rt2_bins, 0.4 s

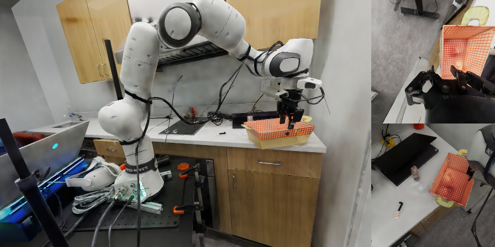R 644 151 322, -2 14 -99, -9 99 14, 56. Camera 268 -541 573, -11 96 -27, 99 8 -13

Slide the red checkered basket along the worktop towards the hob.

0 128 130 113 128 128 128 92
